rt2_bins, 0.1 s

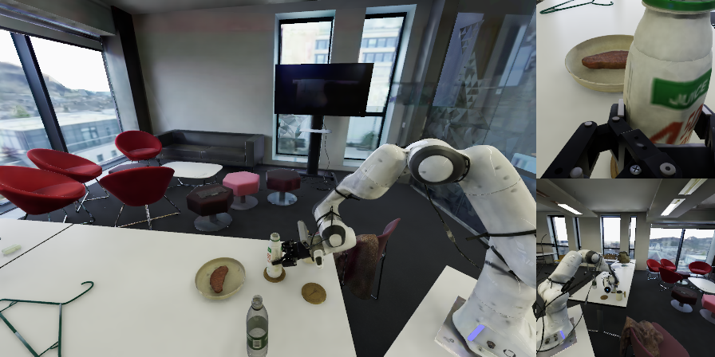R 614 357 93, 59 73 -35, 77 -63 0, 59. Camera 52 820 747, 74 -56 -37, -60 -80 1

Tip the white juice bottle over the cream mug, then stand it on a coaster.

0 128 128 128 128 128 128 196
